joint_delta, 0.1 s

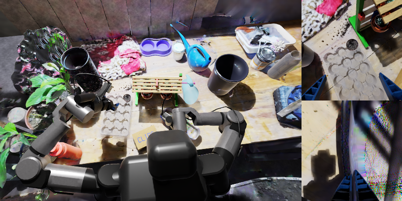R joints -62 -55 60 -131 -66 99 -50, 272 -147 44, 9 -7 -99, 73 -68 11, 5. L joints -69 99 -46 -118 103 58 81, 420 237 249, 48 -32 -82, -55 -83 0, 90. Camera 19 30 1137, 39 -2 -92, -9 -100 -2

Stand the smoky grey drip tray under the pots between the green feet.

R420602553569530512396495 L500500500500500500500501
